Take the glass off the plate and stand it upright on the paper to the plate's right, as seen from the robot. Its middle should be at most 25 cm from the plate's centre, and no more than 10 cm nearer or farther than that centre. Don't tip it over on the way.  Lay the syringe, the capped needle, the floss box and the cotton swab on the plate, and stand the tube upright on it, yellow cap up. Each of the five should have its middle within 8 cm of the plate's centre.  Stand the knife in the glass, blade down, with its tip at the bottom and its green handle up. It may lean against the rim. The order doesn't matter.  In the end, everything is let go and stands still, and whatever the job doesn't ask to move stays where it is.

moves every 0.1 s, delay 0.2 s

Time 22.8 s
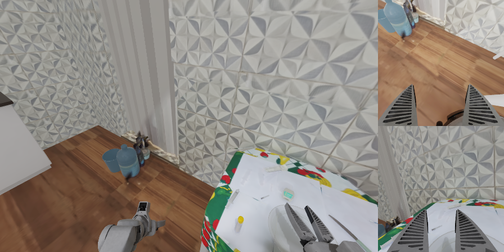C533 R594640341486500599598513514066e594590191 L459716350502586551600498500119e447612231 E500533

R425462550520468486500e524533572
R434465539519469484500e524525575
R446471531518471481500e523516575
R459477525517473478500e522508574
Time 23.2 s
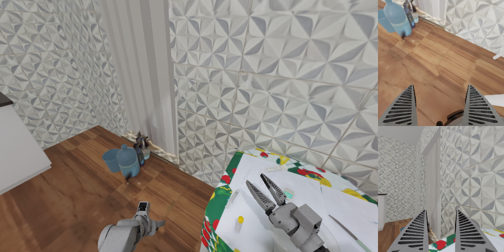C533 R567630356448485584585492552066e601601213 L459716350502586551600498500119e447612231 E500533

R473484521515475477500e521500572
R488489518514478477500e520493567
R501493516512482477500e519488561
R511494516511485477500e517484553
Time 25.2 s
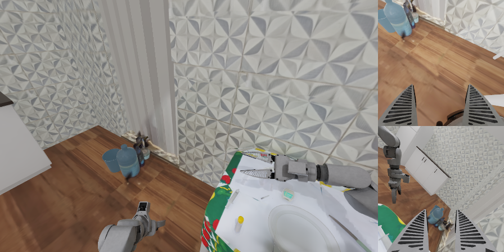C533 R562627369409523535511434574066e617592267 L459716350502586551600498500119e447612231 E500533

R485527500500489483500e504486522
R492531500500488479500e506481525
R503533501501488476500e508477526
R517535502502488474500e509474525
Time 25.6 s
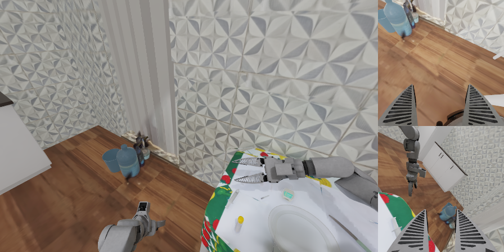C533 R556642365414547518481437575066e619586273 L459716350502586551600498500119e447612231 E500533

R533536504503488472500e510471525
R549532507503490471500e511468522
R564526510504492471500e512467518
R575520511504492471500e512467514
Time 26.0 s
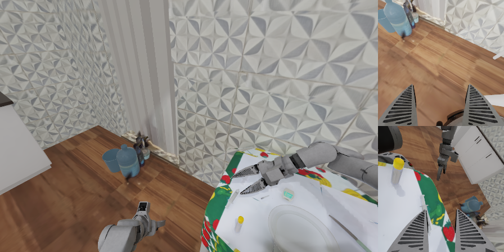C533 R567658362433574506449448569066e622578281 L459716350502586551600498500119e447612231 E500533

R582512511504493472500e511468512
R584503513504495474500e511469507
R581498510504496477500e511472503
R573493509504497481500e509476501
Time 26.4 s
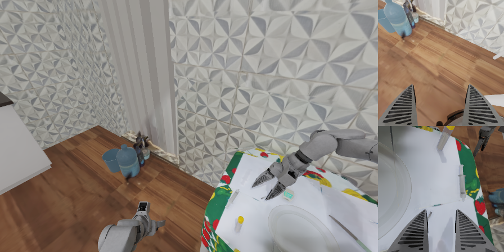C533 R599668362467594502425472560066e627566285 L459716350502586551600498500119e447612231 E500533

R561491507503498485500e508480500
R546492506502499488500e505485500
R528492507502499493500e503491500
R511495505502500497500e501496500
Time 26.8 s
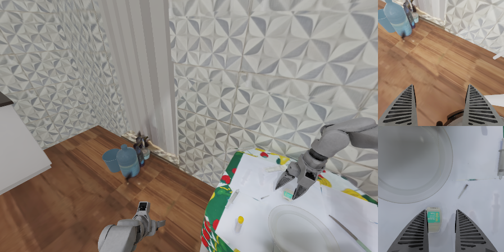C533 R624667363489599504418489556066e630559285 L459716350502586551600498500119e447612231 E500533

R503499502
R502500501
R502500501
R502501501
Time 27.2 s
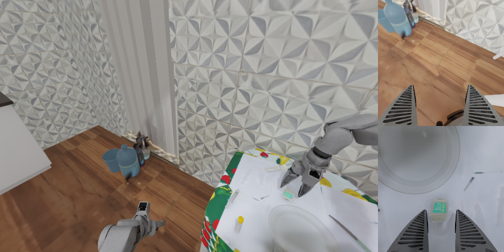C533 R626665364491599505418490556066e631557285 L459716350502586551600498500119e447612231 E500533

R502501501
hold
hold
hold
hold
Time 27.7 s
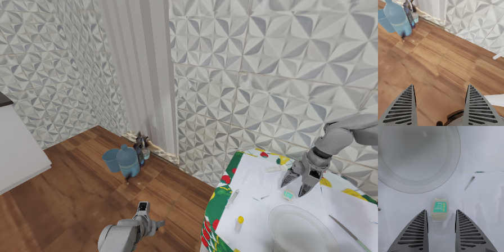C533 R626665364492600505418490556066e631557285 L459716350502586551600498500119e447612231 E500533

R499505500
R499510499
R499512498
R499513498
R500514498499501500500
R500514498
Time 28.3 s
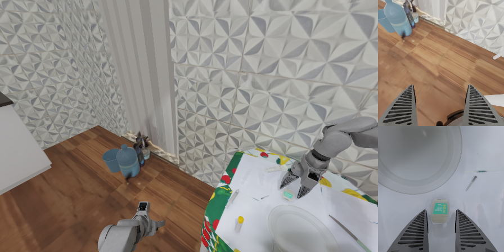C533 R626669364491599506418490556066e630558285 L459716350502586551600498500119e447612231 E500533

R500509498
R499506498
R500505499
R500505499
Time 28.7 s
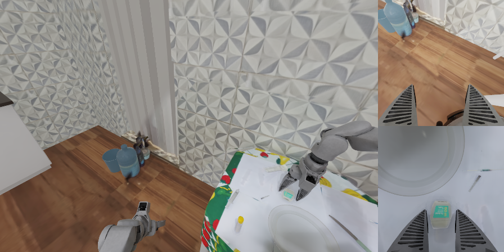C533 R626673364491599505419490557066e629560286 L459716350502586551600498500119e447612231 E500533

R500504499
R500502498499500500472
R500501498499500500472
R499501498500499500487
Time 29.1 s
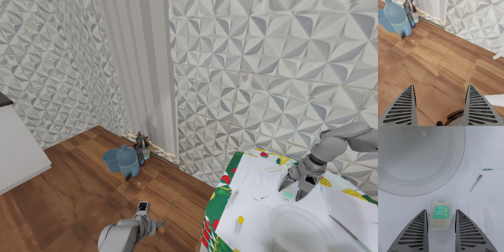C533 R627674364492600505419490557051e629560286 L459716350502586551600498500119e447612231 E500533

R498500498500499500489
R499500498500500500489
R501500499500500500489
R501495499
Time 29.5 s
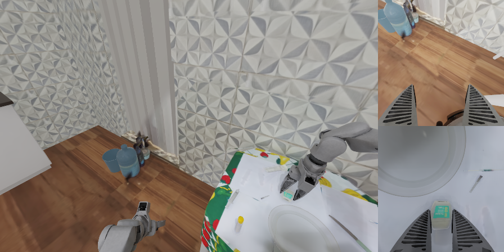C533 R626674364492600505418490557049e629560286 L459716350502586551600498500119e447612231 E500533

R500489500
R499484501
R498482502
R498482502
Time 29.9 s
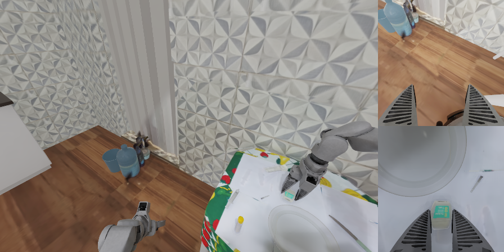C533 R627671363492600504418491557049e630559285 L459716350502586551600498500119e447612231 E500533

R498481502
R498487502
R498493503
R498497502
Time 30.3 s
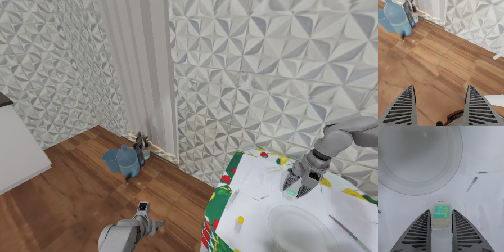C533 R627666363492600505418491557049e631557284 L459716350502586551600498500119e447612231 E500533

R498497502
R498497502
R498497502
R498498501
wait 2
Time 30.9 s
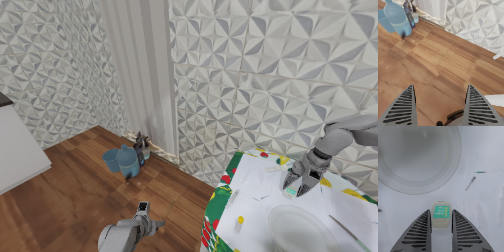C533 R626666363492600505418490557049e631557284 L459716350502586551600498500119e447612231 E500533

R501499501e499499501
R501499503501497499490e500497501
R501500504502493497490e501494501
R501498506503489496490e502490500
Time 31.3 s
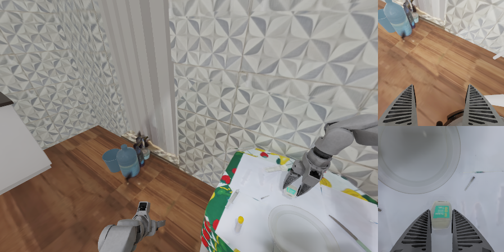C533 R627665364493600505417491554049e632555284 L459716350502586551600498500119e447612231 E500533

R501496508505486495490e504487499
R500494508505484495490e505485498
R500493506505482496490e505483497
R499492503505480496490e506481496
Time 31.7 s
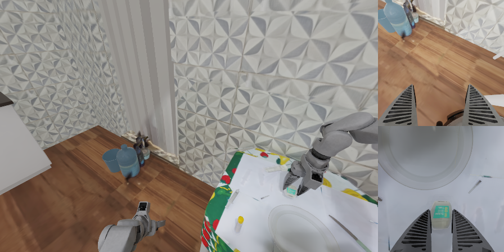C533 R627666364497600508408494539049e633552284 L459716350502586551600498500119e447612231 E500533

R496491498504478497490e507480494
R494491494503477498490e506479493
R493492487501477498490e506479492
R491492482500477499490e506480490
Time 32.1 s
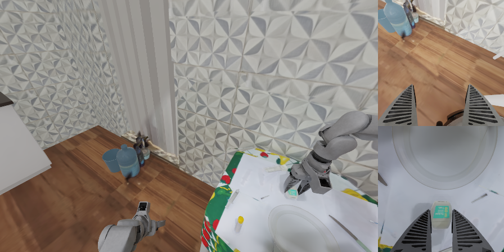C533 R626665361499599511400498509049e635545281 L459716350502586551600498500119e447612231 E500533

R490493476499477501490e506482489
R490494471497479501490e506483488
R490493469496481501490e505485488
R490494467496482502490e505486488
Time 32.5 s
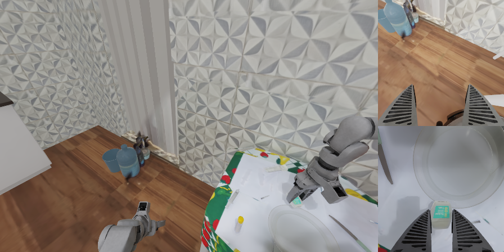C533 R623665349496600507403497477049e638538277 L459716350502586551600498500119e447612231 E500533

R492495467496484502490e504488488
R492494474496486502490e503491490
R493495480497489502490e502493492
R496498480497492501490e502495493
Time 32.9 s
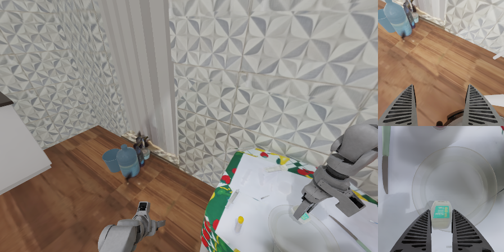C533 R620664334493600498411493455049e639533273 L459716350502586551600498500119e447612231 E500533

R497497490499495501490e501497495
R499498497e501499498
hold
hold
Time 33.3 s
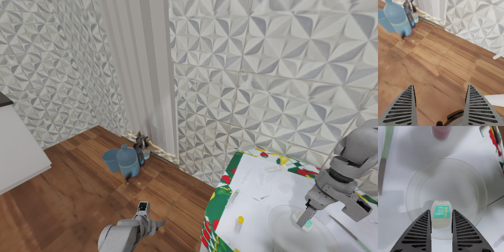C533 R618663329492600495414490449049e640532271 L459716350502586551600498500119e447612231 E500533

hold
hold
hold
hold
hold
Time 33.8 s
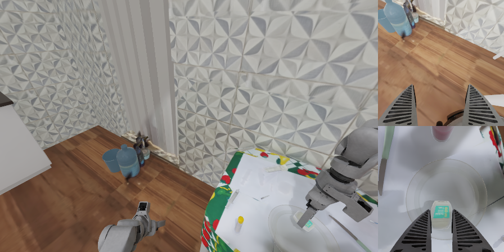C533 R619663329492600495415490449049e640532271 L459716350502586551600498500119e447612231 E500533

R500507501e499501505
R500521501e497503511
R501526499e496505513
R501516498e498504508
R500505498
hold
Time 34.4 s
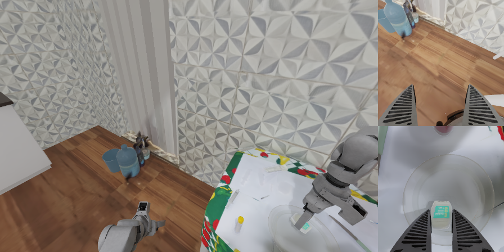C533 R619670329492600495415490449049e639533273 L459716350502586551600498500119e447612231 E500533

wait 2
R499502500
R499504499
R499504499
R500503500
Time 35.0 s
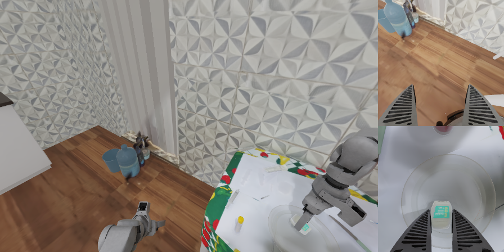C533 R619671328492600494415490449049e639533274 L459716350502586551600498500119e447612231 E500533

R500502501
R500502501
R500501501499500500516
R500500500499500500516
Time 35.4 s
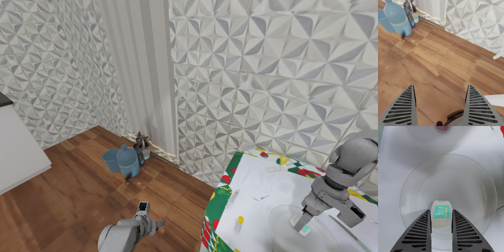C533 R619672329492600494415490449050e639534274 L459716350502586551600498500119e447612231 E500533

R500500500500500500512e500504498
Re501504497
R502502496
R502501497
